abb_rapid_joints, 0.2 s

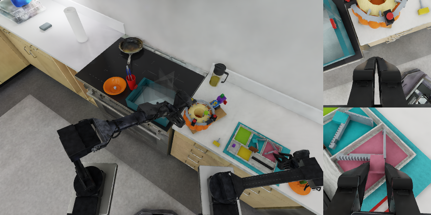R joints -82 64 -15 59 66 -135, 230 -720 34, 75 23 -63, 29 -96 0, 24. L joints -53 12 10 2 36 -2, 320 -92 284, 32 -39 -87, -76 -65 1, 0. Camera -99 -23 1082, 51 2 -86, 5 -100 1
T_ROB_R: MoveAbsJ [-81.5,63.9,-14.8,58.6,66.3,-135.2], vmax, fine, tool0;
T_ROB_R: g_MoveTo 23.8;
T_ROB_L: MoveAbsJ [-52.6,12.2,10.4,2.0,35.8,-1.9], vmax, fine, tool0;
T_ROB_L: g_MoveTo 0.0;

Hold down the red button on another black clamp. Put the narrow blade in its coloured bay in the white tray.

T_ROB_R: MoveAbsJ [-81.5,64.0,-14.9,58.5,66.2,-135.3], vmax, fine, tool0;
T_ROB_R: g_MoveTo 0.0;
